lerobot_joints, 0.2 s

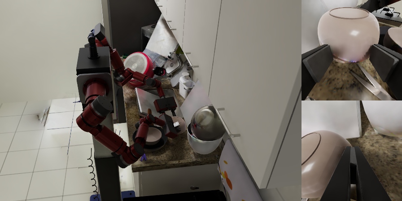R joints 136 -80 8 85 3 -59 -92, 495 -145 229, 70 28 -66, 11 -95 -28, 0. L joints -113 -96 140 -73 -47 42 32, 475 4 224, 21 -82 -53, -94 -32 12, 62. Camera 109 -1553 1459, 12 82 -56, 99 -14 0
{"right_j1.pos": 135.6, "right_j2.pos": -79.7, "right_j3.pos": 8.0, "right_j4.pos": 85.1, "right_j5.pos": 2.7, "right_j6.pos": -58.6, "right_j7.pos": -91.6, "right_grip.pos": 0, "left_j1.pos": -112.7, "left_j2.pos": -96.0, "left_j3.pos": 140.4, "left_j4.pos": -73.1, "left_j5.pos": -47.0, "left_j6.pos": 41.9, "left_j7.pos": 31.9, "left_grip.pos": 79}

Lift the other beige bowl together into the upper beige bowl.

{"right_j1.pos": 136.6, "right_j2.pos": -79.6, "right_j3.pos": 10.5, "right_j4.pos": 88.1, "right_j5.pos": 7.5, "right_j6.pos": -60.5, "right_j7.pos": -91.9, "right_grip.pos": 0, "left_j1.pos": -113.3, "left_j2.pos": -95.4, "left_j3.pos": 138.1, "left_j4.pos": -73.2, "left_j5.pos": -54.6, "left_j6.pos": 43.0, "left_j7.pos": 36.6, "left_grip.pos": 77}
